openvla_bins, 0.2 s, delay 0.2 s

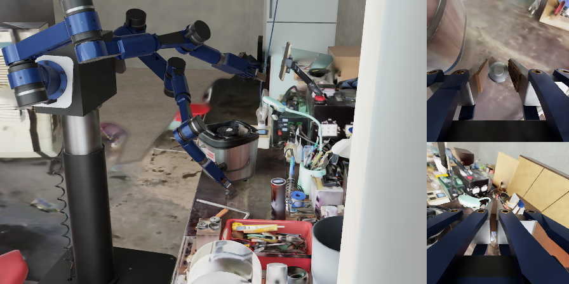R 161 -218 1781, 77 24 59, 60 5 -80, 0. L 66 181 2060, 56 62 54, 44 33 -83, 32. Camera 969, 0 -93 -37

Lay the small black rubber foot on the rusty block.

128 128 128 128 128 128 0 127 128 117 127 135 133 69
